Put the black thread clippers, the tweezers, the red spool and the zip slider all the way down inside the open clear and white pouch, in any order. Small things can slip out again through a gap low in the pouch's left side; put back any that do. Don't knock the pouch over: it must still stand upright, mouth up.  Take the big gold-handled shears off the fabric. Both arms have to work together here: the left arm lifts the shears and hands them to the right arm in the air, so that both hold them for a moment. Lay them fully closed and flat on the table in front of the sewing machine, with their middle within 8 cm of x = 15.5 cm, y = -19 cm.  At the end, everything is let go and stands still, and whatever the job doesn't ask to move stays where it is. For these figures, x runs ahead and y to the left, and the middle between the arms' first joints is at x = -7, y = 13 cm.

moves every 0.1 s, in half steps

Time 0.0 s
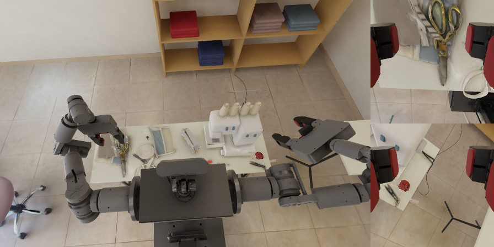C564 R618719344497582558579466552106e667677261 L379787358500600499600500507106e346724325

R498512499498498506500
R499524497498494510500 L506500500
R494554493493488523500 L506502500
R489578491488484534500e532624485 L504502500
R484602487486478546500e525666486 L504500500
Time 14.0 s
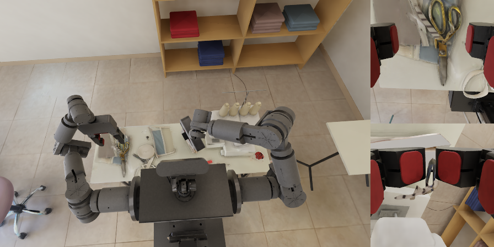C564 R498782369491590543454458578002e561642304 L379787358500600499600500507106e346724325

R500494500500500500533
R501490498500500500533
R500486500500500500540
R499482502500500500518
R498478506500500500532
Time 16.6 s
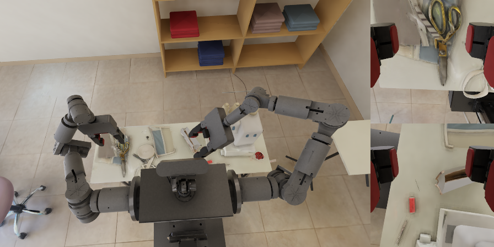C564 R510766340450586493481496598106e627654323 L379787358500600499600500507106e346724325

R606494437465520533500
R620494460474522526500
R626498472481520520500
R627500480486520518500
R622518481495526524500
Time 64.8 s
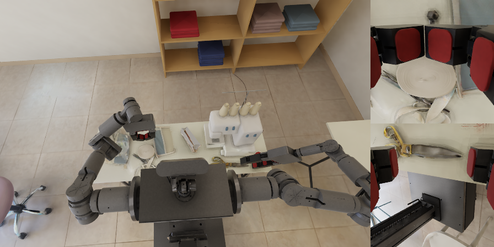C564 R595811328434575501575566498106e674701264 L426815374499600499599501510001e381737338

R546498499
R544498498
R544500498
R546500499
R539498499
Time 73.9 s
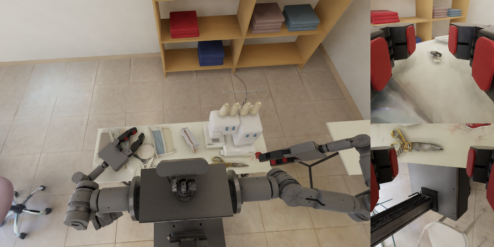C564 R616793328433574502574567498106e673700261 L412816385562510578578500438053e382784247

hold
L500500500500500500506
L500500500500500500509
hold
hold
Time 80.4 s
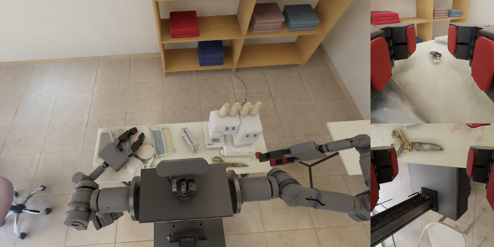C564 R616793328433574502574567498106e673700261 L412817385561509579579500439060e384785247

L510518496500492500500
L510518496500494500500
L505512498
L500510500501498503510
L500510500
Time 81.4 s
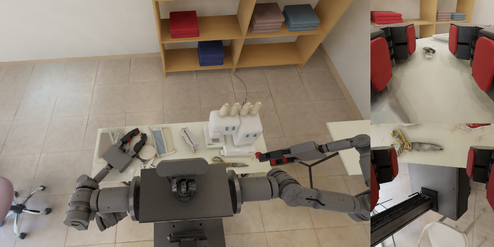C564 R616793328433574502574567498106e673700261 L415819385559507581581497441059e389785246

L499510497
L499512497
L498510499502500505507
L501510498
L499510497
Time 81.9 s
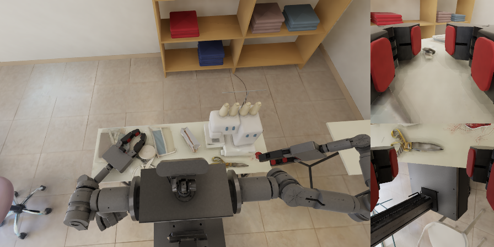C564 R616793328433574502574567498106e673700261 L415818385559506581581497441052e389785246

L498510499500500506508
L501510498
L499510497
L499510497502500505509
L499508497
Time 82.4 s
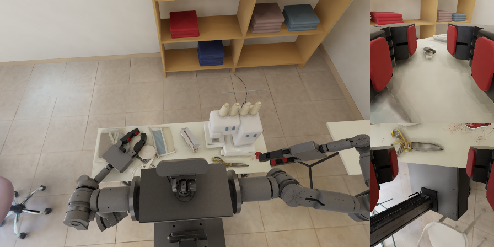C564 R616793328433574502574567498106e673700261 L415819385558506581581497442050e389785246

L499508497
L499510497502502505510
L499510497
L498510499
L498510499500500506511
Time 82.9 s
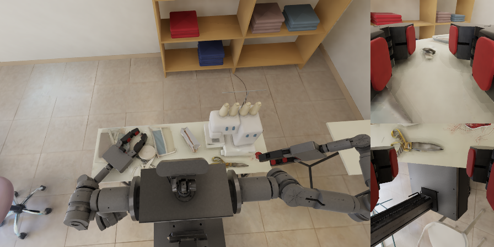C564 R616793328433574502574567498106e673700261 L415818385559506581581497441058e388785246

L499510497
L499510497
L499510497502500505508
L499510497
L498508499
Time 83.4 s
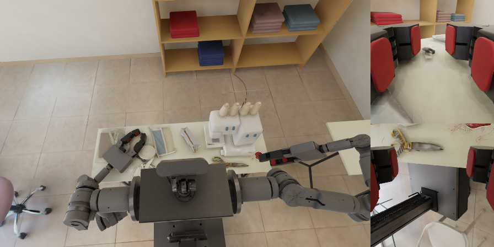C564 R616793328433574502574567498106e673700261 L415819385559506581581497441053e389785246

L499510497500500504510
L499510497
L499510497
L499510497501500507509
L499510497501500507500
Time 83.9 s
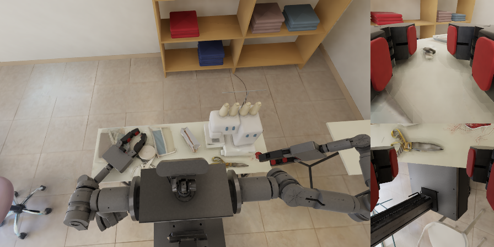C564 R616793328433574502574567498106e673700261 L415819385558506581581497442050e389785246

L499510497
L498510499500500504509
L499510497
L499510497
L499510497502502505510
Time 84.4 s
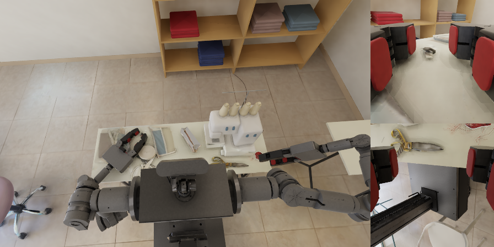C564 R616793328433574502574567498106e673700261 L415819385559506581581497442057e389785246

L499508497
L499510497
L499510497500500506510
L498510499
L498510499
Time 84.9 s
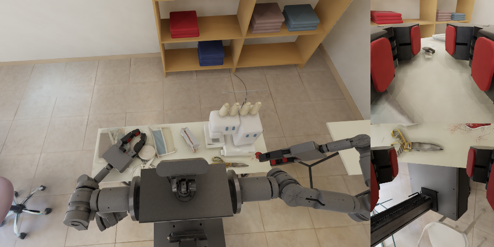C564 R616793328433574502574567498106e673700261 L415819385559507581581497441053e389785246

L499508497502500505509
L499510497
L499510497
L499508497502500505508
L499510497
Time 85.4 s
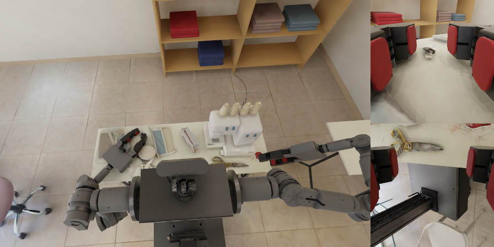C564 R616793328433574502574567498106e673700261 L415819385559506581581497441050e389785246

L498510499
L498510499502500505508
L499510497
L499510497500500506500
L499510497500500506511
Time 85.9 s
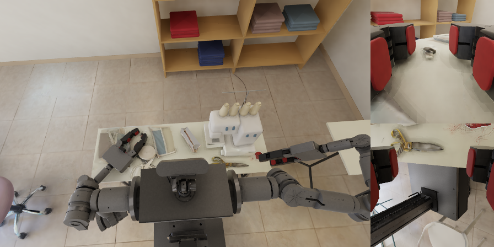C564 R616793328433574502574567498106e673700261 L415819385558506581581497442058e389785246

L499510497
L498508499
L499510497502502505506
L499510497
L499508497
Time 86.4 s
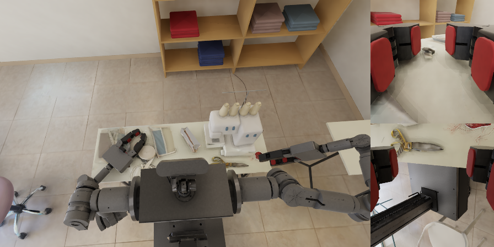C564 R616793328433574502574567498106e673700261 L415819385559506581581497441052e388785246

L499510497500500506507
L499510497
L496510498
L498508499502500505506
L501508498502500505505
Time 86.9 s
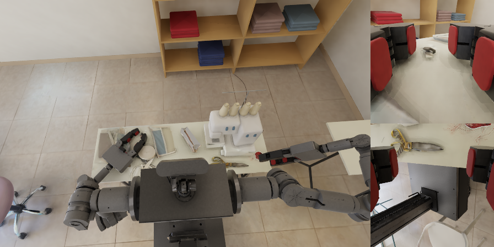C564 R616793328433574502574567498106e673700261 L415819385559507581581497441053e389785246

L499510497
L499510497502500505505
L499508497502500505507
L499508497
L499510497501500507506
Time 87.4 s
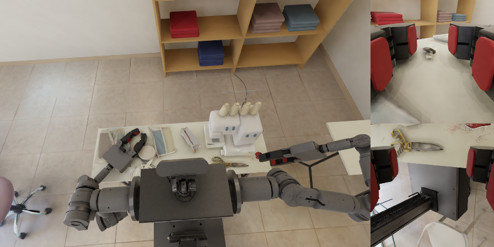C564 R616793328433574502574567498106e673700261 L415819385558506581581497442058e389785246

L499510497500502504506
L499510497
L498508499502500505508
L499508497502500505505
L499510497
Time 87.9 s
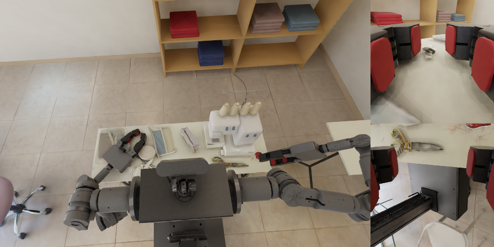C564 R616793328433574502574567498106e673700261 L415819385559506581581497441051e389785246

L499510497501500507508
L499510497500500506500
L499510497
L499510497502500505506
L501508498502502505507
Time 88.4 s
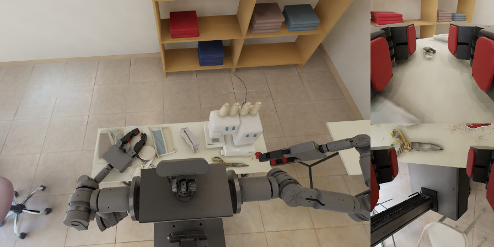C564 R616793328433574502574567498106e673700261 L415819385558506581581497442053e389785246

L499508497
L498510499502500505505
L501510498502500505507
L499510497
L499508497501500507500
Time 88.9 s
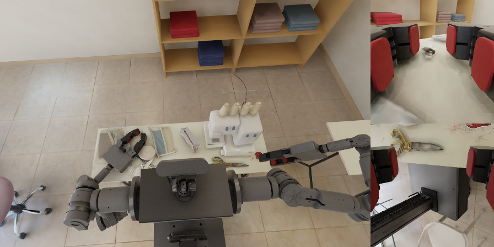C564 R616793328433574502574567498106e673700261 L415819385559506581581497442055e389785246

L499508497500500506509
L499510497
L498510499
L501510498502502505508
L499500497
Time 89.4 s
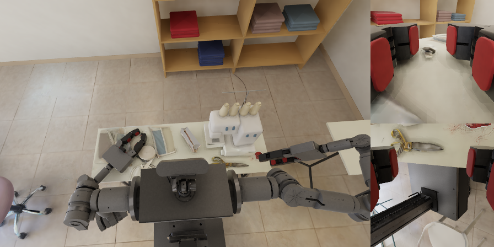C564 R616793328433574502574567498106e673700261 L415819385559507581581497441050e389785246

L499492497
L500490496502500505509
L499484497
L496486500500504504500
L493490501498506504509
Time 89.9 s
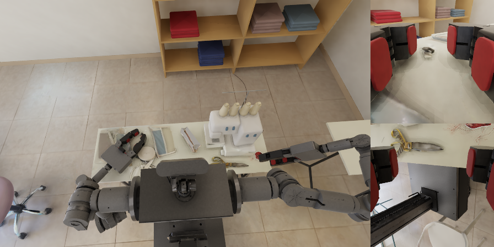C564 R616793328433574502574567498106e673700261 L414818384560510580580500440058e388784244

L489498500498508504506
L489506500501508503500
L495510502
L497514501499502502506
L497514501
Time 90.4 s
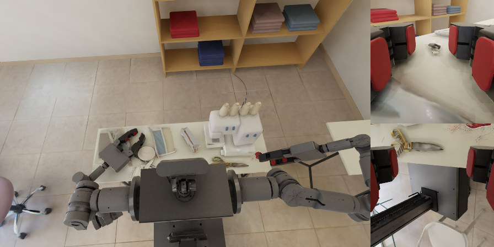C564 R616793328433574502574567498106e673700261 L412820384562511577578502437054e382785247

L500514500
L500510500501500498505
L500512500501500498505
L500510500
L497510501
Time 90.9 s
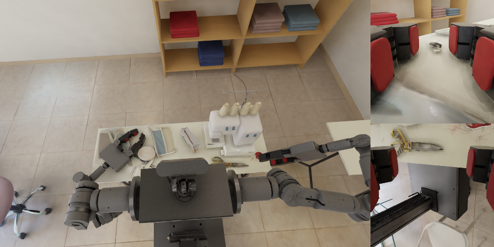C564 R616793328433574502574567498106e673700261 L412820385563509577577505437056e382785249

L498510499
L500512500
L500512500
L498510499
L498510499
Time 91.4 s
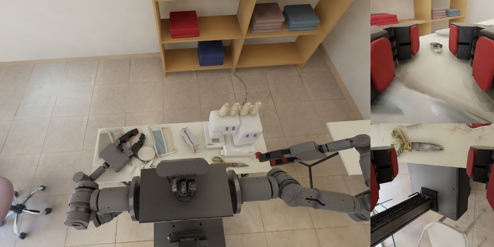C564 R616793328433574502574567498106e673700261 L412820385563508577577505437056e381785250

L499510497
L499508497
L500508500
L498510499
L499510497
L499508497
L498508499
L498510499
L499510497
L501508498
L498508499
L498510499
L498510499
L499510497
L501510498
L498508499
L498508499
L499512497
L498514499
L498514499
L500516500
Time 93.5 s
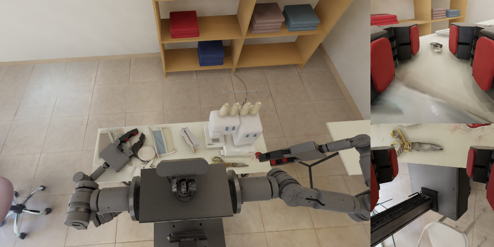C564 R616793328433574502574567498106e673700261 L412820385563508577577505437056e381785250

L500516500
L498516499
L500514500
L500514500
L499514497
L500514500
L500514500
L498514499
L498514499
L500514500
L500514500
L499514497
L498514499
L498514499
L501514498
L500514500
L498506499
L498496499
L499492497496498500479
L498490495496498500481
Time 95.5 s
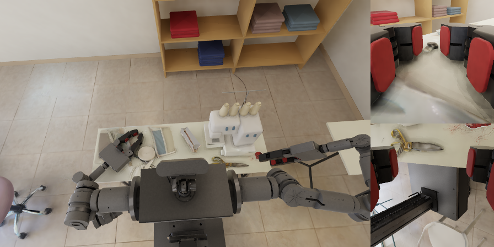C564 R616793328433574502574567498106e673700261 L412820385562510577578504437033e382785249

L497496492
L494500493
L495506496500500500508
L499510497501500498510
L498512499
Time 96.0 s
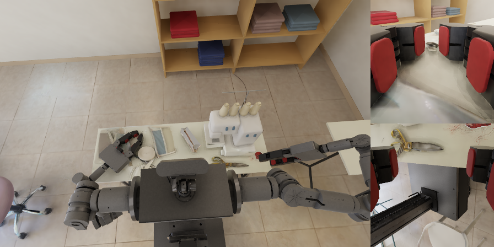C564 R616793328433574502574567498106e673700261 L412820384563509577577504437032e382785248

L498512499
L497512501
L500514500
L494524498
L496514498
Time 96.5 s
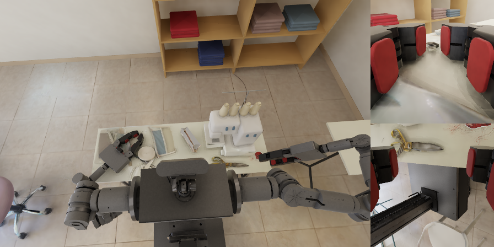C564 R616793328433574502574567498106e673700261 L411820384563508577577505437033e381785249

L498514499
L498512499
L498512499
L498512499
L498512499
L498512499
L498512499
L498512499
L496512498
L496512498
L498512499
L498512499
L498512499
L496506498
L496500498
L495504496
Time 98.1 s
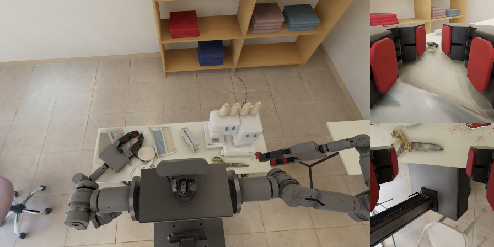C564 R616793328433574502574567498106e673700261 L412820384563508577577504437035e381785249

L494506493
L498510495
L499514497
L498514499
L498514499
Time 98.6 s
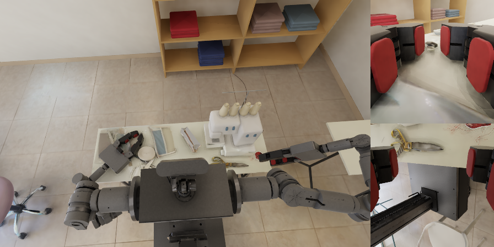C564 R616793328433574502574567498106e673700261 L412820383563508577577505436035e381785249

L498512499
L499512497
L489524500493498501500
L494510500
L496510498
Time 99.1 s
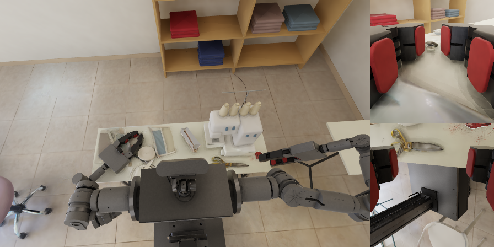C564 R616793328433574502574567498106e673700261 L411820383563508577577505436034e380785249

L498510499
L498510499
L497510497
L497510497
L498510499
L498510499
L499510497
L499510497
L498510499
L498510499
L497510497
L496510498496500498495
L498510499496500498495
L499510497496500498489
L499510497496500498489
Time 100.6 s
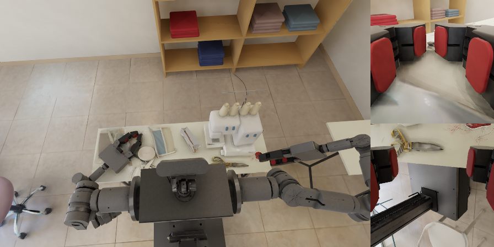C564 R616793328433574502574567498106e673700261 L411820383563508577577505436015e380785249

L499510497496500498495
L500500500500500500493
L500500500500500500496
L500516496
L501506498
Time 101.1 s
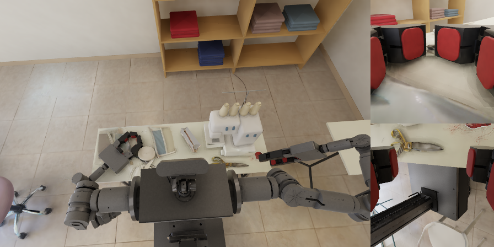C564 R616793328433574502574567498106e673700261 L412820383564508577576506436002e380784249

L501506498498500499505
L498506499
L498506499
L498506499
L498492499496498498500
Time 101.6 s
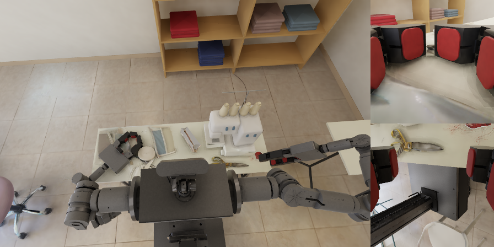C564 R616793328433574502574567498106e673700261 L412820383564508577576505436002e380784249

L498478499493498495500
L496478498493498495500
L498478499495498496500
L500488500
hold
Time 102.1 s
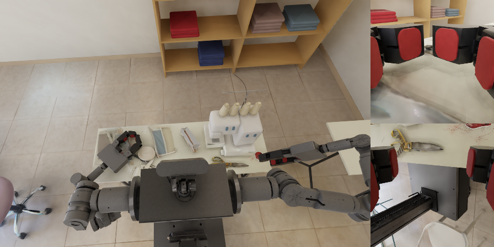C564 R616793328433574502574567498106e673700261 L411817382563510577577500437002e380784245

hold
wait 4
L500488500
L500474500
L525464497488510504500
L551456497474518505500
